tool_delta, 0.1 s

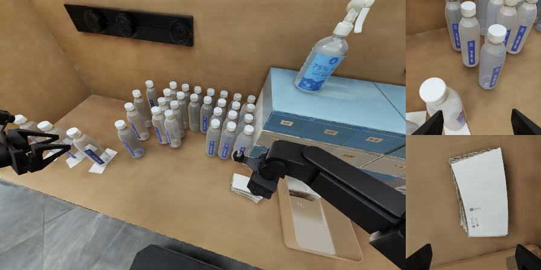R 196 468 172, 0 100 -1, 52 1 85, 75. L -395 337 232, 46 53 71, 84 0 -54, 61. Base. Camera 571, 2 78 62, 100 -3 0

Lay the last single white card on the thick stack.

R486492477500500510501 L500500500500500500502 B500500500
